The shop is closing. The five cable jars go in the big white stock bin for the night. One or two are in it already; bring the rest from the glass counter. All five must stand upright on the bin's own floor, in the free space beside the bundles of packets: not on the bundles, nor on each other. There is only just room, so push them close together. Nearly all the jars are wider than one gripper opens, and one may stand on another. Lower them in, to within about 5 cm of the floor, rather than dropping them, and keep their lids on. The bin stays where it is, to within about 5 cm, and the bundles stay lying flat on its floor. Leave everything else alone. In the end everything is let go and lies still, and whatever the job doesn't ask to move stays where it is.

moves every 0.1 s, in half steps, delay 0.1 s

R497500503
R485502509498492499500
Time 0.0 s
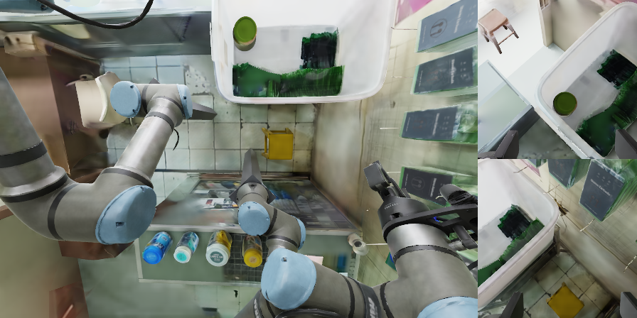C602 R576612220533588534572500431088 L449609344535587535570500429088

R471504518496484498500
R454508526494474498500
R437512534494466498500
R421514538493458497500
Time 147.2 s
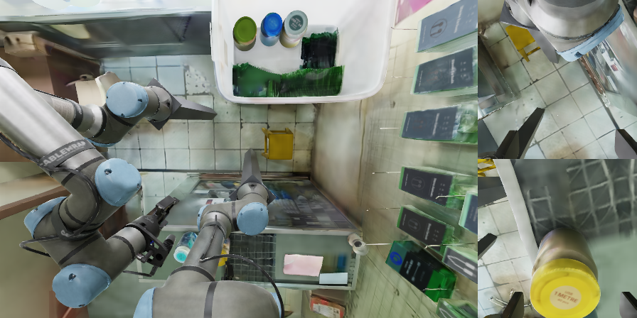C602 R467704071478597506477501403087 L430647174514599496452503412087

L393586369504502495500
L397576396
L413562425502502496500
L443540456
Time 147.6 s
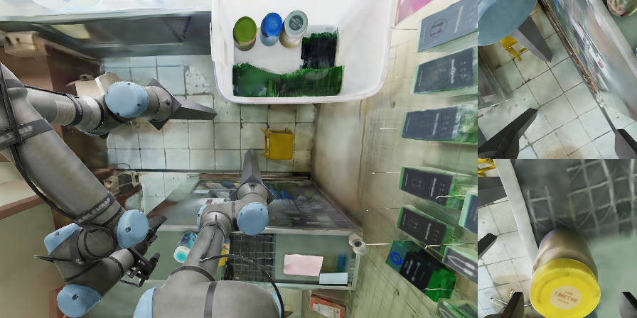C602 R467704071478597506477501403087 L411662151516599498451506413087

L474518480
L494504493
hold
hold
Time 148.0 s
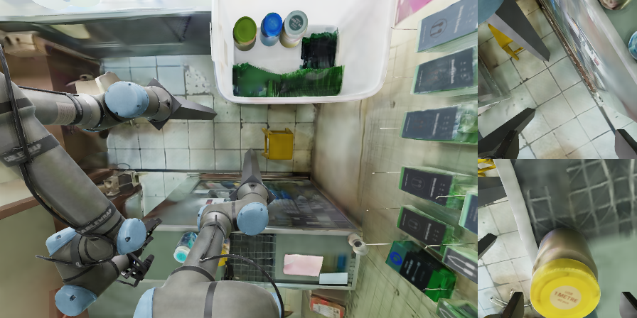C602 R467704071478597506477501403087 L406665147517599498451507413087

hold
L505500489
L517504460499496497500
L538510416499492497500
L560522376498486495500
L575538347498484495500
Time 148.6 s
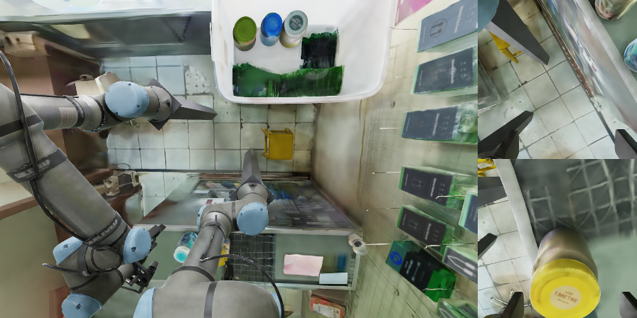C602 R467704071478597506477501403087 L410666138518598498453507412087

L586560330499482493500
L591582324498480495500
L594600327499480493500
L591614341498480495500
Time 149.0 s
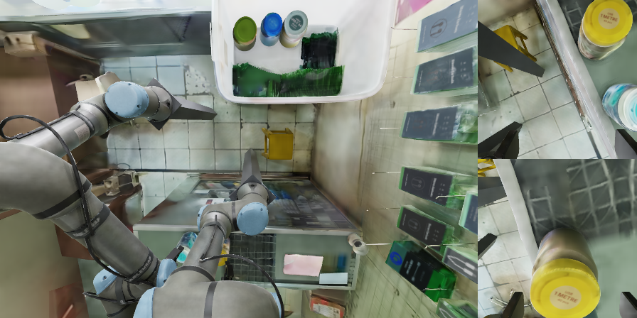C602 R467704071478597506477501403087 L426678107522598499464508407087

L582618361499482493500
L568614388498484495500
L550594419498488495500
L531562453499492497500
